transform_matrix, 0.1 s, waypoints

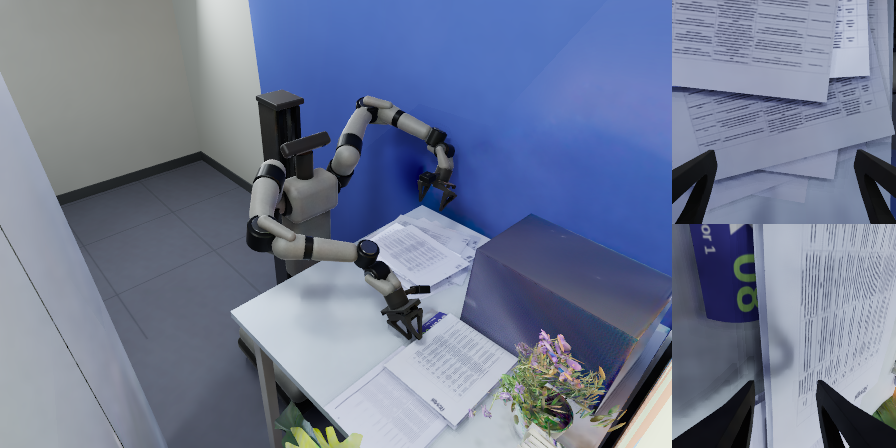R 626 -86 38, 64 3 -77, 77 3 64, 38. L 302 354 125, 2 -42 -91, -100 -4 -1, 87. Base. Camera 1097 -743 933, -64 53 -56, 64 77 0
right matrix: -0.041 0.766 0.642 0.626 0.999 0.029 0.029 -0.086 0.003 0.643 -0.766 0.038; gripper: 0.038
left matrix: 0.031 -0.999 0.023 0.302 -0.905 -0.038 -0.424 0.354 0.424 -0.008 -0.905 0.125; gripper: 0.087
base: 0.000 0.000 0.000

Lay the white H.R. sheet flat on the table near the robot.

right matrix: -0.036 0.770 0.637 0.612 0.999 0.023 0.028 -0.081 0.007 0.638 -0.770 0.066
left matrix: 0.038 -0.999 0.026 0.301 -0.907 -0.045 -0.420 0.353 0.420 -0.008 -0.907 0.124; gripper: 0.090
base: 0.000 0.000 -0.001
